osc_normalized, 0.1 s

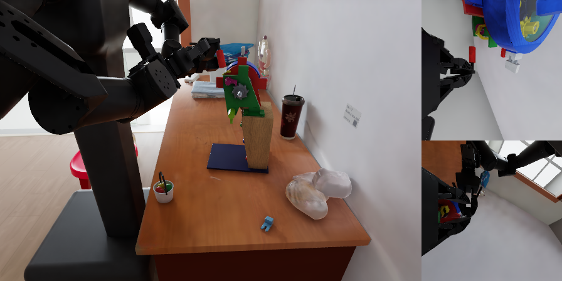R 307 -13 413, 54 82 19, 67 -56 49, 39. L 340 10 418, 47 -71 52, -19 50 85, 10. Camera 307 -780 552, 3 86 -51, 100 -4 -1

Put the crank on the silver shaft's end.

[0.002, 0.001, 0.002, 0.000, 0.000, 0.000, 0.31, 0.000, 0.000, 0.000, 0.000, 0.000, 0.000, 0.92]
